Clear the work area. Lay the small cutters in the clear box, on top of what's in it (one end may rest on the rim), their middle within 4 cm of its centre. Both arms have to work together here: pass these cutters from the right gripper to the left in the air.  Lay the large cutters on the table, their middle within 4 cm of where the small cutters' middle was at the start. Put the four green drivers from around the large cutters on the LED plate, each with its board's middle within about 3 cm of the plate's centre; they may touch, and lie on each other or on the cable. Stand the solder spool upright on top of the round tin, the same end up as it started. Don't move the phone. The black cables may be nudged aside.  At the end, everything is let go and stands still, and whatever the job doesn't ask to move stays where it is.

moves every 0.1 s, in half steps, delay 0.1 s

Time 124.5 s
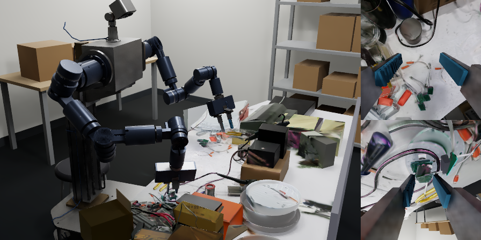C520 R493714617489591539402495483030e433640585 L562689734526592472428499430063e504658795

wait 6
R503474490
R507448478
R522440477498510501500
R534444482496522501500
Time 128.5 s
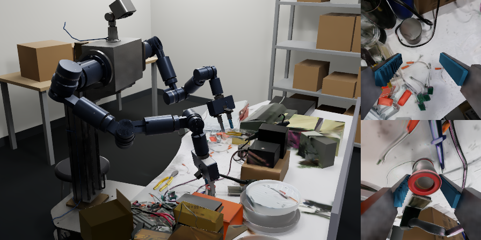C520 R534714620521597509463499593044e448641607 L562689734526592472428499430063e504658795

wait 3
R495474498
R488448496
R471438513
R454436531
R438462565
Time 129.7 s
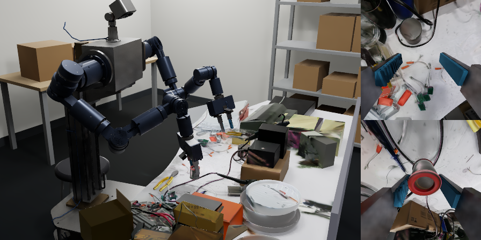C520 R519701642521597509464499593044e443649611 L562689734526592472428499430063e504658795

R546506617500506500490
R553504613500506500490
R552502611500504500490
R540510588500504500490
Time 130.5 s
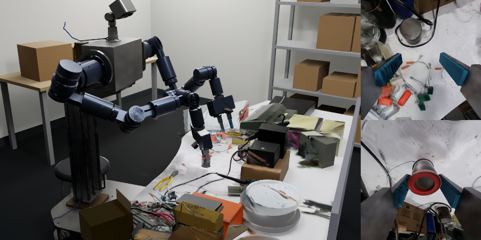C520 R533708678522597507471499596044e454638642 L562689734526592472428499430063e504658795

R499538504
R500522500501500502521
R500504500500500500521
R498500501500500500515
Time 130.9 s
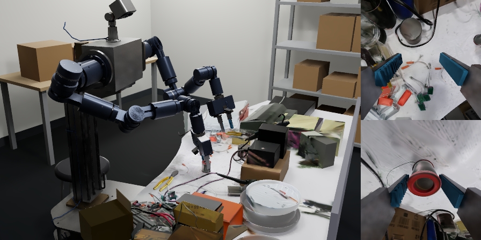C520 R533714679521597507471499596057e454638644 L562689734526592472428499430063e504658795

hold
hold
hold
hold
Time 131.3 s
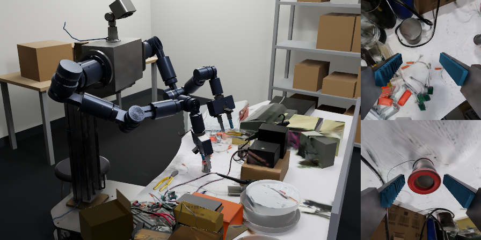C520 R534713678522597507471499596065e454639643 L562689734526592472428499430063e504658795

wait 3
R493472498
R487442494
R467436461499494503500 L486506479500502500500
R447442430498488505500 L473510459500504500500
R432464399495482510500 L452518426500508500500
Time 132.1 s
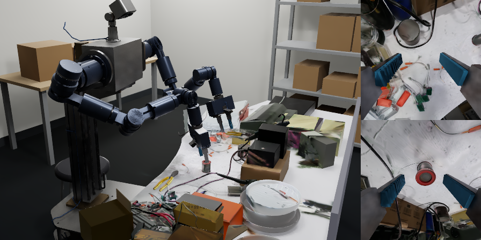C520 R528702674520598507467499595065e453640636 L561689730526592471427499431063e503658793

R422480383494478513500 L437524401500512500500
R418486377491480512500 L429524391500514500500
R418484378493480511500 L429524390503514501500
R421486380494480513500 L429526390503512501500e491476452
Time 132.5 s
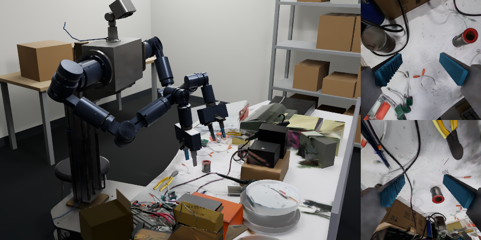C520 R512697650511599505452501588065e447646617 L548694710523592470422499438063e498656784

R423486381494480513500e459518434 L429524390500512500500e496472455
R434486398495482510500e462514448 L438520405500512500500
R443490416494486508500 L447516417500510500500
R461492444496490506500 L464510441500508500500
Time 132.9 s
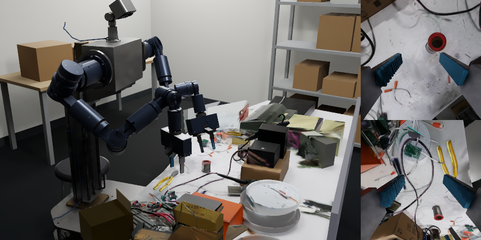C520 R497694627502600502440500580065e440649604 L533700689520593469417499444063e495652774

R476496464499494503500 L476506462e510480486
R489498483 L489502483e514488497
R496500495
hold
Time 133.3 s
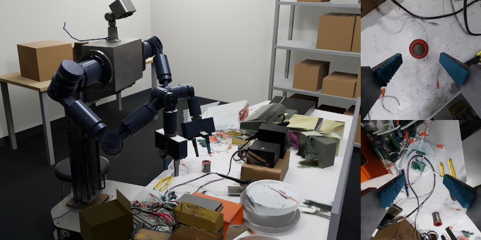C520 R493693621500600501437500578065e437649599 L528701682519593468416499446063e495648770

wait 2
L507518495
L515536488497500499500
L515544484
L514546485
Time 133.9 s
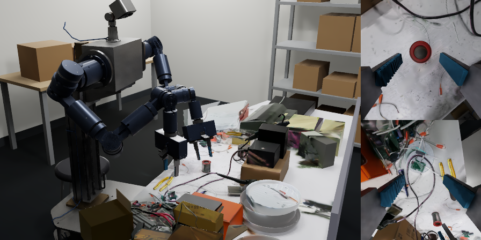C520 R492693621500600501437500578065e436649599 L531706681519593468416499446063e495648770

L510538486
L508530487
L504516492497500499460
L501502497497500499460e508500506
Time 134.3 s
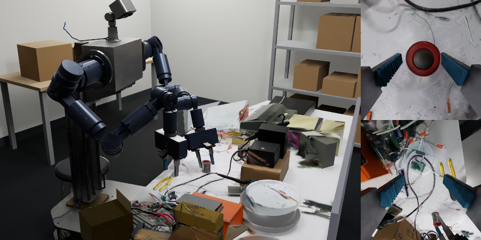C520 R492693621500600501437500578065e436649599 L533713678520592467416499446054e495646769

L500500500500500500460e510496503
L500500500502502499460
L500500500500500500460
L500500500500500500460
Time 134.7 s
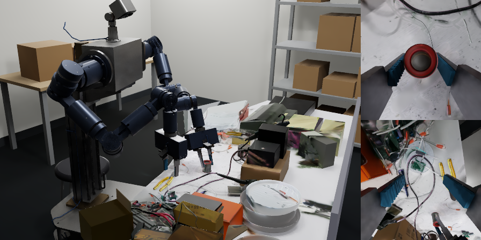C520 R492693621500600501437500578065e436649599 L533713678520592467415499447044e496646769

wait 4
L503472503
L505444507
L534438535500492500490
L563444563500482500490
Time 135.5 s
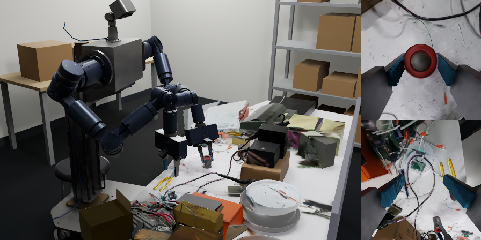C520 R492693621500600501437500578065e436649599 L534706680520592467416499446044e498645770

L580458582500478500490
L588466592500478500490
L591470595500476500490e548498557
L593470594500476500490e547492555
